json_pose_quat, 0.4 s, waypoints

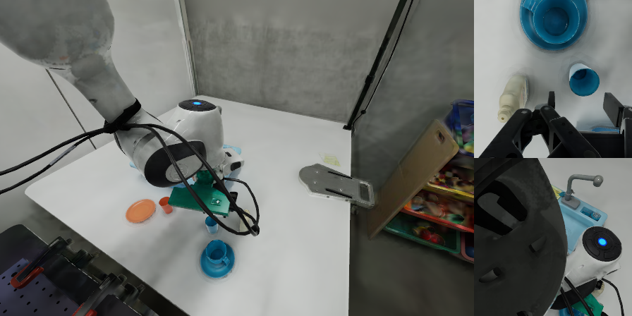R 474 -189 90, 1 -1 -100, -22 98 -1, 61. Camera 212 -390 564, 70 34 -63, 43 -90 0
{"arm": {"position": [0.474, -0.189, 0.090], "rotation": [0.005, -0.110, 0.994, -0.004], "gripper": 0.061}}

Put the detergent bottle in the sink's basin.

{"arm": {"position": [0.502, -0.245, 0.148], "rotation": [0.000, -0.110, 0.994, -0.001], "gripper": 0.055}}
